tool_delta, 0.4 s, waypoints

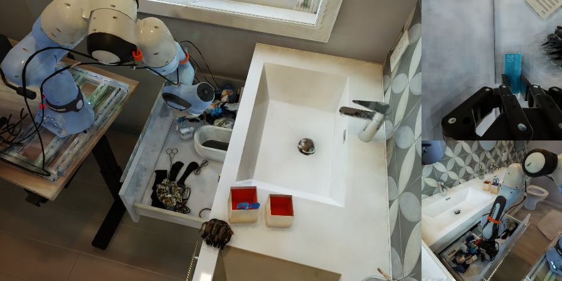R -122 1167 924, -32 87 38, 87 43 -25, 22. Camera 930, 0 82 57, 100 0 0

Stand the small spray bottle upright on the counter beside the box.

R527483408497490499478
